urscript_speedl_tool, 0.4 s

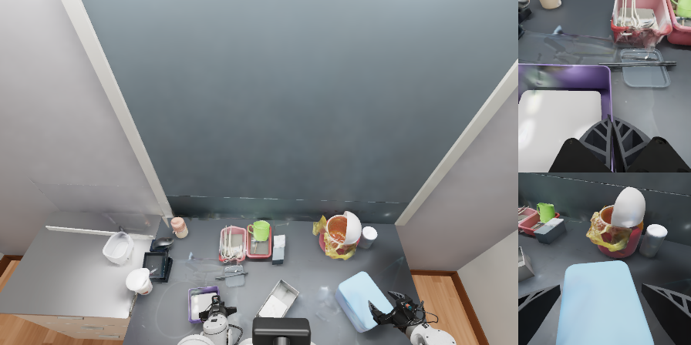R 469 1100 311, -29 57 77, 93 -1 36, 89. L -165 1259 343, -10 77 63, 99 0 16, 2. Camera 1329, 0 76 65, 100 -1 0

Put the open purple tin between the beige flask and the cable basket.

speedl(in_tool([0.000, 0.000, 0.000, 0.00, 0.00, 0.00]), a=5) # right
rq_move(2) # right
speedl(in_tool([0.029, -0.004, 0.001, 0.00, 0.00, 0.00]), a=5) # left
rq_move(255) # left
